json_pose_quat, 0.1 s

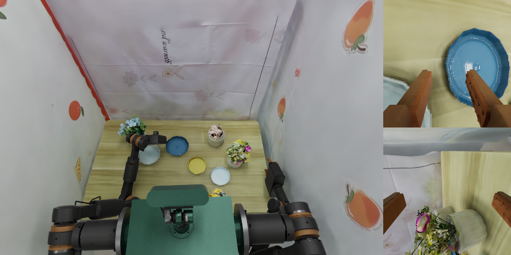R 349 -428 118, 92 0 -39, -39 2 -92, 72. L 545 140 75, 41 -39 -83, -16 -92 36, 27. Camera -141 -43 1209, 57 0 -83, -3 -100 -2
{"right": {"position": [0.349, -0.428, 0.118], "rotation": [0.395, -0.583, 0.594, -0.389], "gripper": 0.072}, "left": {"position": [0.545, 0.140, 0.075], "rotation": [0.196, 0.955, -0.038, 0.220], "gripper": 0.027}}

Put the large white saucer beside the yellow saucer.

{"right": {"position": [0.348, -0.429, 0.117], "rotation": [0.394, -0.583, 0.594, -0.390]}, "left": {"position": [0.535, 0.159, 0.069], "rotation": [0.193, 0.962, -0.002, 0.192]}}
